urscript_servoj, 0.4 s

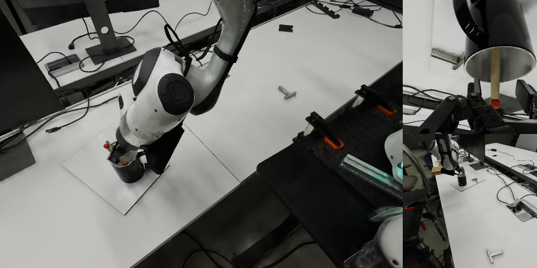R joints 11 69 38 -97 -137 151 110, 464 532 127, 49 40 -78, -63 78 0, 46. Camera 23 504 633, 55 -31 -77, -52 -85 -3
servoj([0.1971, 1.2017, 0.6597, -1.6906, -2.3873, 2.6402, 1.9138])
rq_move(120)

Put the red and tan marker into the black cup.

servoj([0.1402, 1.0634, 0.7003, -1.8519, -2.3562, 2.6215, 1.9334])
rq_move(1)
